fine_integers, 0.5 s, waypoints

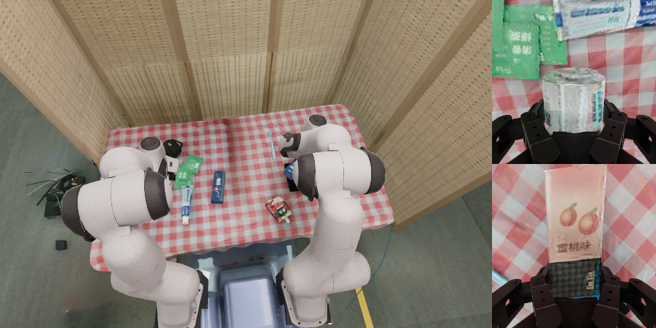R 549 -307 61, 2 1 -100, -69 -72 -2, 51. L 439 355 87, 0 14 -99, -100 5 1, 64. Camera -96 -2 1202, 49 -3 -87, -4 -100 1
54907,-30686,6145,-29016,11647,-270,5104,43861,35503,8675,-20960,22055,1583,6391

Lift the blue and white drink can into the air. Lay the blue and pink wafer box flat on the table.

52390,-20996,7524,-26907,16246,-39,1126,43761,29967,12808,-27067,12772,4089,2366
